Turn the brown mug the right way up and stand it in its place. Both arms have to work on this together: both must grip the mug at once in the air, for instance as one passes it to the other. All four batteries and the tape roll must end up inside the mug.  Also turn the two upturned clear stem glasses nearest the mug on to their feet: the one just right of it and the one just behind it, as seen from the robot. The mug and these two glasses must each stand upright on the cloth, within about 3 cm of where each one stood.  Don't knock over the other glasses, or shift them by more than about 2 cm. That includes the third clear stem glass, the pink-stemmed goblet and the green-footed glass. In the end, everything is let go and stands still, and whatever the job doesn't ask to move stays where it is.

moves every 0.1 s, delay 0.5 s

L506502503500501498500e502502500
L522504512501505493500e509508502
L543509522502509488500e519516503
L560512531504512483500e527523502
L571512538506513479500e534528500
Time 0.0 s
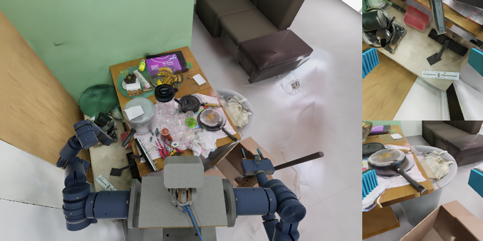C560 R610772354497536593600500503091e615750212 L395761369499596527577518439091e359739324

L575510542507512477500e539529498
L576509544509512477500e544529496
L571507543512509479500e545527493
L562508540512506482500e544524491
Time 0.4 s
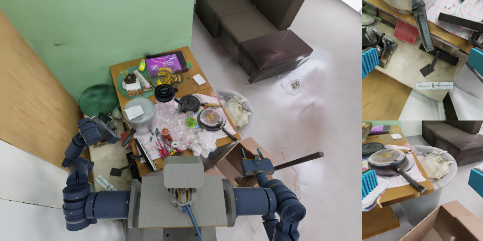C560 R610772354497536593600500503091e615750212 L412765378519594528570507429091e367745324

L552508535511504485500e541519490
L542507529510502488500e535514491
L528507521507501492500e526509492
L515503513504500495500e515505495
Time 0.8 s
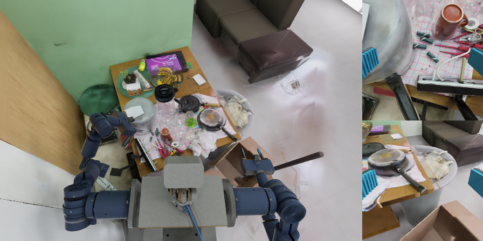C560 R610772354497536593600500503091e615750212 L445770397554577534557497418091e384756323

L505499505e505502498
L499498502
L498498502
L498497502
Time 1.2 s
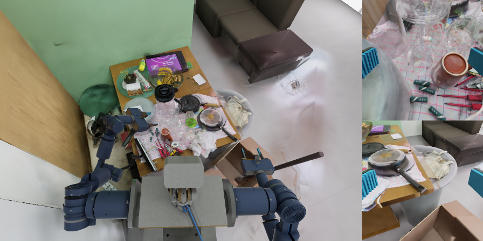C560 R610772354497536593600500503091e615750212 L463775409568561541552499415091e398763320

L498497502
L498498502
hold
hold
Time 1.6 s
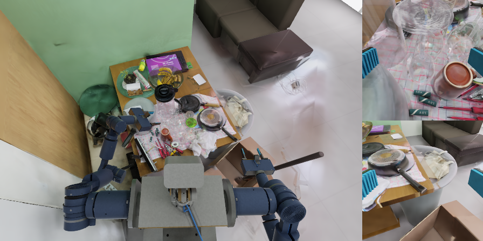C560 R610772354497536593600500503091e615750213 L465775411569559542553499415091e401764319

R497500502e500502502
R490501507501499503500e499508506
R481503514503497505500e498514512
R470503521504496507500e497521519
R460500527504495509500e496527527
R451497533505493510500e495531535
R443494537506491511500e494532542
R436489540507489511500e494532549
R430483540507488510500e493530555
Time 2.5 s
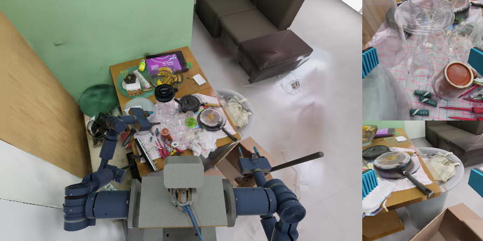C560 R602773360491532594600507507091e614756218 L465775411569559542553499415091e401764319

R425477540507487509500e492526562
R421472539508485507500e492521567
R421467536508485505500e491515571
R422466531507485504500e491508572
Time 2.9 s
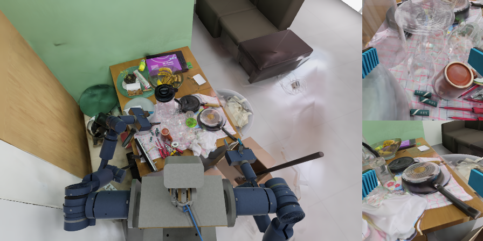C560 R577771375474522594595522521091e611769236 L465775411569559542553499415091e401764319

R424464528508485502500e491501573
R429464524508486499500e491493572
R435466521507488497500e491486569
R441468520507490496500e491481565
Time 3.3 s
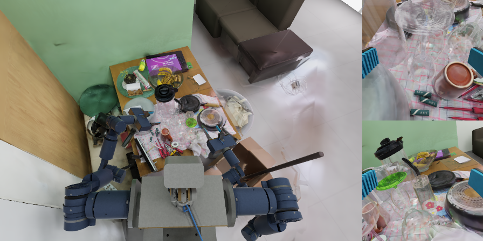C560 R542760390452508587585529544091e607778263 L465775411569559542553499415091e401764319

R449470519508491494500e492476560
R457472518507493493500e492473554
R464475516506494493500e492472546
R472476515506496494500e494473539
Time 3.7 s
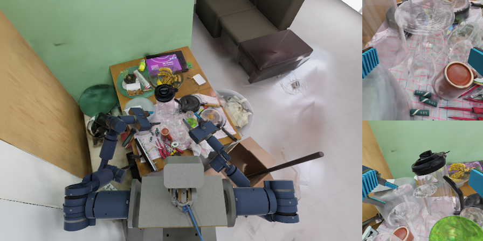C560 R510746400435500576573524564091e603776293 L465775411569559542553499415091e401764319

R479480514505498495500e495475531
R485483512505498495500e496479524
R489488508503499497500e497484517
R494493505e498491509
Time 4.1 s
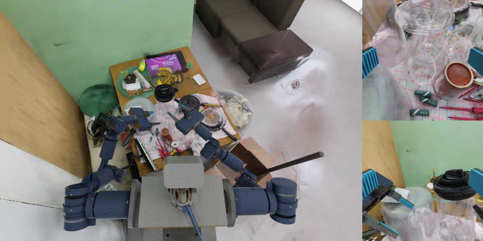C560 R490735407426499567567510574091e599766316 L465775411569559542553499415091e401764319

R498498502e499497503
hold
hold
hold
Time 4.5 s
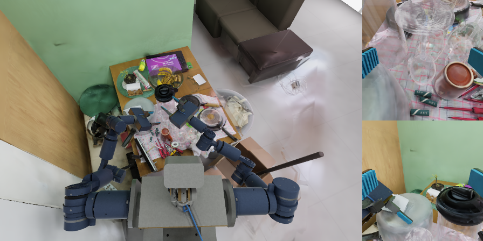C560 R483728412424500565565502576091e597758327 L465775411569559542553499415091e401764319

hold
L504503502500500500460
L509507504500500500460
L510509505500500500462
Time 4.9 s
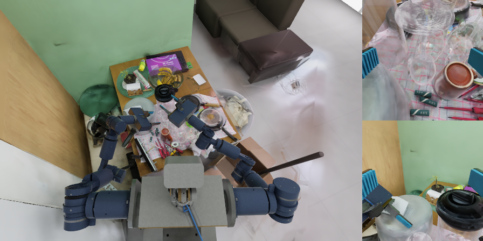C560 R482728413424500565565501576091e596756329 L465775411569559542553499415091e401764319

L507507504500500500480
L507506504500499500493
L509508505
L510509505
L509508505
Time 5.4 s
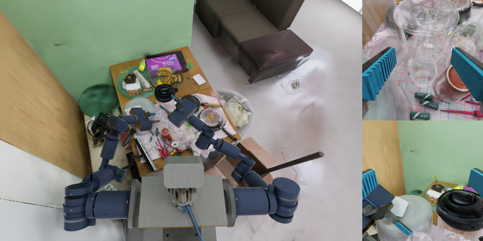C560 R482728413424500565565501576091e596756329 L467777412569559542553499415042e402764319

L506505503
L507505503
L509507505
L509507505
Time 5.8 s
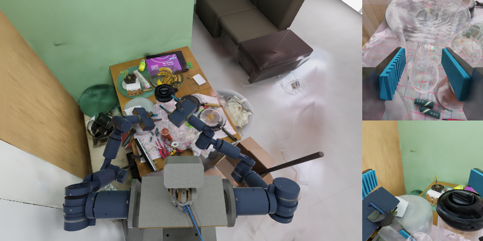C560 R482728413424500565565501576091e596756329 L470781415568559543554499416036e405764320

L507506505
L506505504
L503503502500500500463
L501501500500500500463
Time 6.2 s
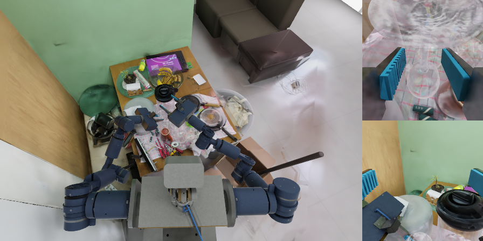C560 R482728413424500565565501576091e596756329 L474784416568559543554499416036e407763320

L500500500500500500482
L500500500500500500490
L500500500500500500490
L500500500500500500490
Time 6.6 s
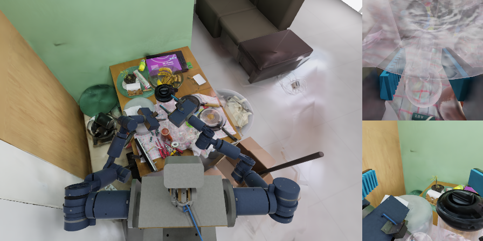C560 R482728413424500565565501576091e596756329 L476786418568559543554499416018e408763321

L500495501
L500491501
L498486504
L497482508
L497483508
L497487507
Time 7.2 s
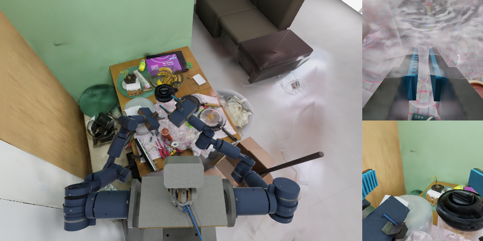C560 R482728413424500565565501576091e596756329 L476785418568559543554499416010e408762322

L499493504
L500498501
hold
hold
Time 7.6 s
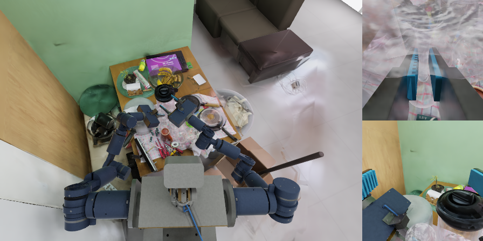C560 R482728413424500565565501576091e596756329 L475778421568559543554500416010e408760324

L499490500
L500481500
L500469500
L500459500
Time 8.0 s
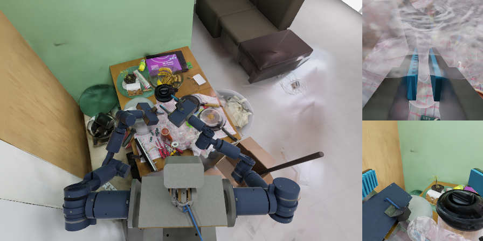C560 R482728413424500565565501576091e596756329 L475777422568559543554500416010e408757327

L500453501
L500450501500499500490
L501448500
L501448500
L500449500
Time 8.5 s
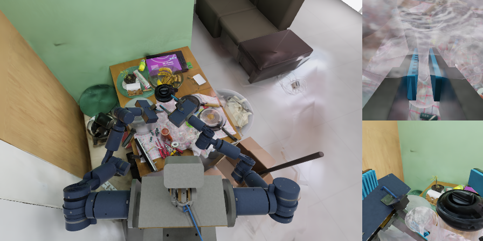C560 R482728413424500565565501576091e596756329 L474764422568559543554499416010e408753330

L500448500
L505449496
L509449493
L515457487
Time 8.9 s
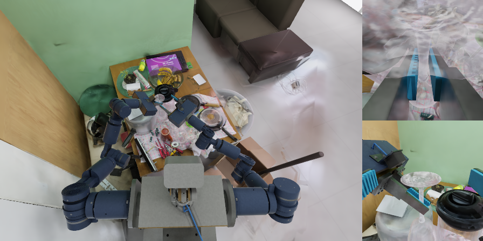C560 R482728413424500565565501576091e596756329 L475742422568559544555499416010e409742338

L521466483
L519473484
L516478486
L511485490
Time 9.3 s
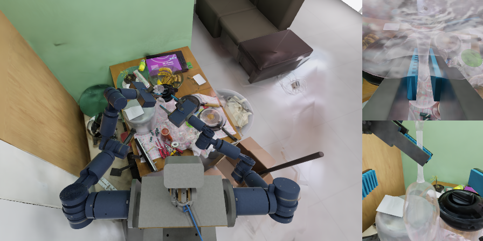C560 R482728413424500565565501576091e596756329 L476720421568559544555499416010e411729345

L508490493
L504495497
hold
hold
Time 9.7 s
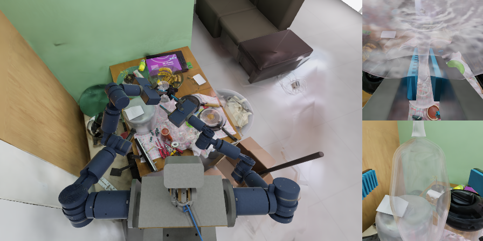C560 R482728413424500565565501576091e596756329 L485708414568559544555499416010e415721347

hold
R500500500500500499460
R500500500500500499460
R501500500500500500460
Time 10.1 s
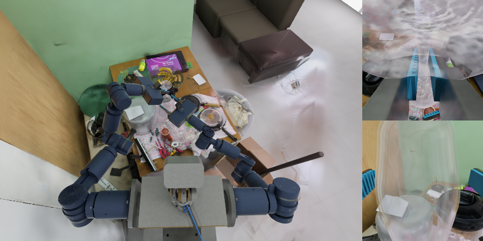C560 R482728413424500565565501576091e596756329 L487706412568559544554499416010e417719347

R500500500500500500460
R500500500500500500460
R500500500500500500460
hold
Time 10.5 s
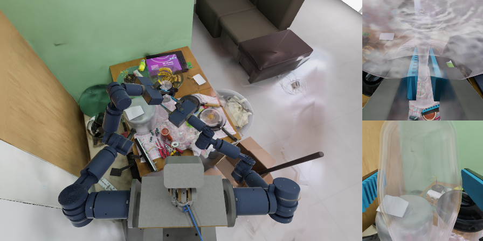C560 R482727412424500565565501576067e596755329 L487706412568559543554499416010e417719347

hold
hold
hold
L500500500500500500522
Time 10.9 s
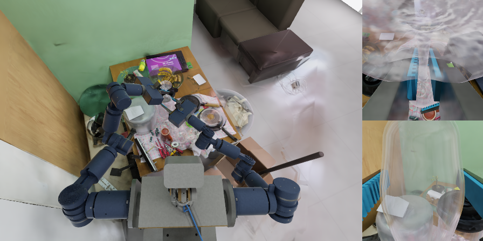C560 R482727412424500565565501576067e596755329 L487706412568559543554499416010e417719347

L500500500500500500522
L500500500500500500511
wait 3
R500500500483500515490 L500500500500500500540
R500500500467500530490 L500500500500500500540
R500500499463500534490 L500500500500500500540
